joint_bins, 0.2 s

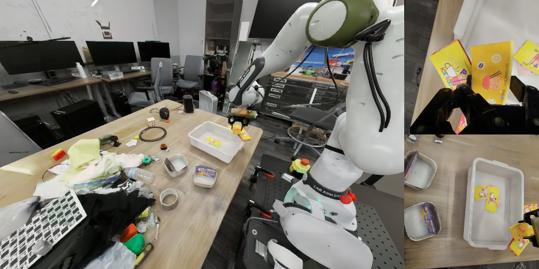R joints -2 19 -31 -133 17 148 28, 424 -290 154, -1 1 -100, 97 25 0, 57. Camera 276 507 657, 37 -72 -59, -87 -48 3

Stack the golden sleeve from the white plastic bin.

114 127 135 118 128 139 82 140
